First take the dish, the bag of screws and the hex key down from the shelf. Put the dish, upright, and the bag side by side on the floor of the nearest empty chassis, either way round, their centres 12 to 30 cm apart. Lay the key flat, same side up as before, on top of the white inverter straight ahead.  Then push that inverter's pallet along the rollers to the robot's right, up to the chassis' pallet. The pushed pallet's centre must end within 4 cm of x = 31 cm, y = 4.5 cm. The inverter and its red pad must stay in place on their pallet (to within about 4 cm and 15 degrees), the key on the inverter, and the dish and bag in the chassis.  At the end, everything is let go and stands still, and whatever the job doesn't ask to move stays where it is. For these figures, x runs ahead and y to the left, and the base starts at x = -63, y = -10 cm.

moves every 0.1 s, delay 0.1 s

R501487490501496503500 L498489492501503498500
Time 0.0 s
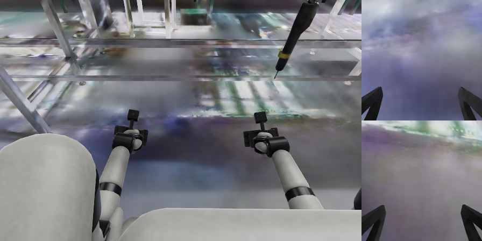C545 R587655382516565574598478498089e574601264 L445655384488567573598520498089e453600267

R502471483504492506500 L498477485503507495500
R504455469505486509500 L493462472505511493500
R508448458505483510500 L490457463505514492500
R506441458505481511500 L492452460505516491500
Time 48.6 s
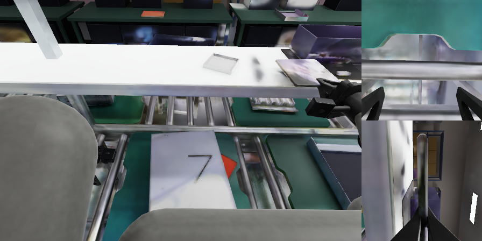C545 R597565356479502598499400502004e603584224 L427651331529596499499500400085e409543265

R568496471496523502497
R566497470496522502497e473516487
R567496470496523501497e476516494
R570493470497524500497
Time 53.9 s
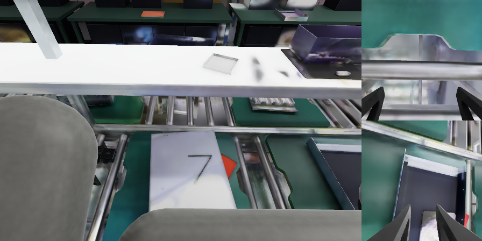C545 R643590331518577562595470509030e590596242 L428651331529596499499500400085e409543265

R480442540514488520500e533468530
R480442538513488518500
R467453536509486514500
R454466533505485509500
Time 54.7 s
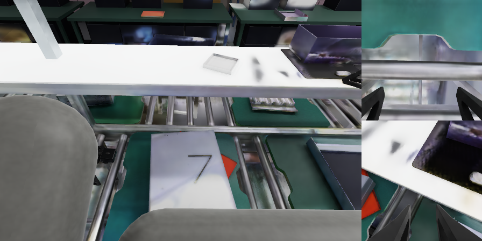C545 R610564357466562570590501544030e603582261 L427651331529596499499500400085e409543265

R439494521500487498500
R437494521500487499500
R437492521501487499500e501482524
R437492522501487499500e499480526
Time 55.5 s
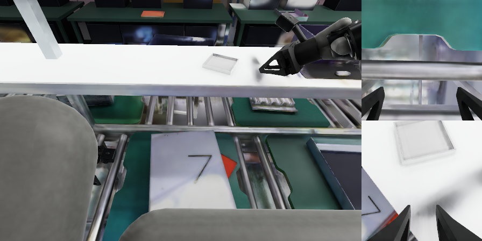C545 R557565373443567547565502576030e601570280 L427651331529596499499500400085e409543265

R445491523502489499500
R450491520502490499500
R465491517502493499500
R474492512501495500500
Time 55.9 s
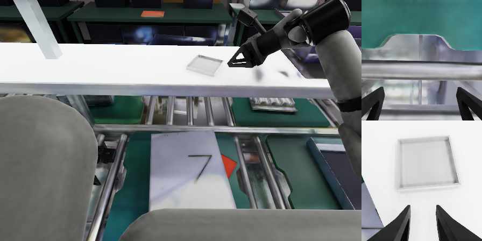C545 R536565381437568537552502585030e593565291 L427651331529596499499500400085e409543265

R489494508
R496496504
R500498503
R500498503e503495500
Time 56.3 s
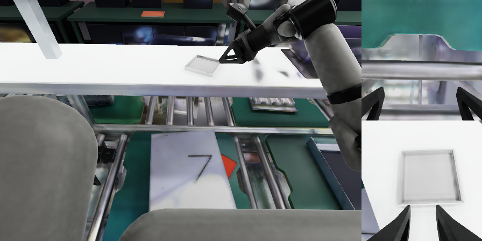C545 R531564383435567535549502587030e590563295 L428651331529596499499500400085e409543265

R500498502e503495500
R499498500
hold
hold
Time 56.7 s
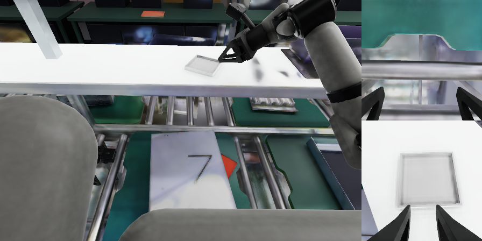C545 R531563383435567536549501587030e590562295 L427651331529596499499500400085e409543265

R487502498500498498500
R473505496499496497500
R464506494498495496500
R464503497499496496500
R476500499500498497500
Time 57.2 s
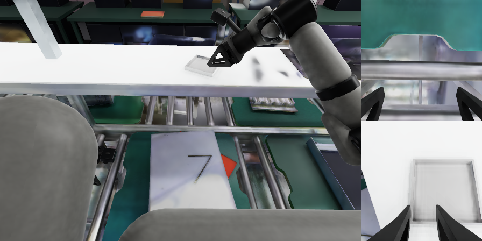C545 R521566381436571531544501590030e587561297 L428651331529596499499500400085e409543265

R485507500
R491517500500500499500
R495520500
R497520499
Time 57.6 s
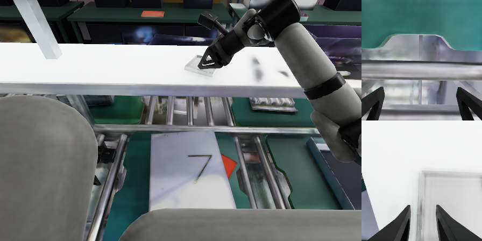C545 R515569381438572530542499591030e584560299 L428651331529596499499500400085e409543265

R500510502500500500470
R499503501501500500470
R499501500500500500485
hold
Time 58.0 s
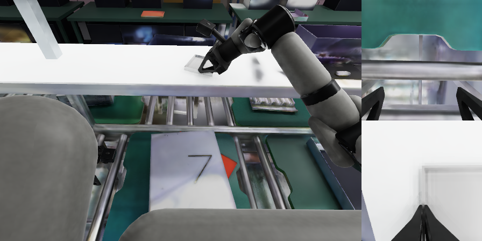C545 R515573381437572529542500591003e584563298 L428651331529596499499500400085e409543265

hold
hold
R499489500
R499478500
R499474500
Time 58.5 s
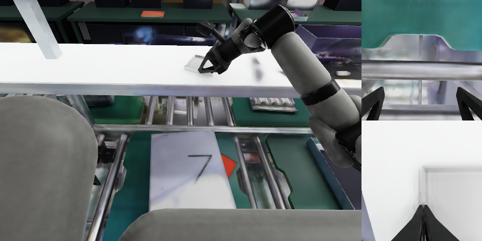C545 R515572381438573529542500591003e584562299 L428651331529596499499500400085e409543265

R498475499
R498486498
R499493499
R500496499
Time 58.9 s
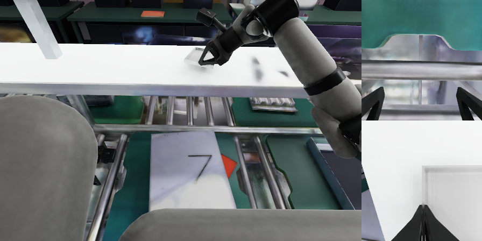C545 R514566381438573530542499591003e584558300 L428651331529596499499500400085e409543265

R499496499
R500496500
R500497500
R500498500
